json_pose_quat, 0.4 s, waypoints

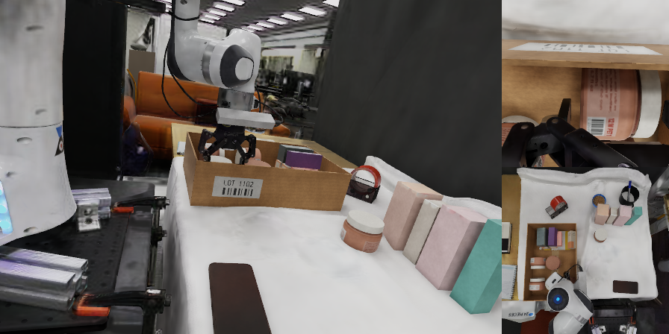R 360 270 84, 0 0 -100, -100 -3 0, 89. Camera 183 -450 347, 31 90 -31, 95 -27 19
{"arm": {"position": [0.360, 0.270, 0.084], "rotation": [0.000, 0.717, -0.697, 0.002], "gripper": 0.089}}

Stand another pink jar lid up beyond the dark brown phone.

{"arm": {"position": [0.362, 0.273, 0.080], "rotation": [0.000, 0.713, -0.701, 0.001]}}
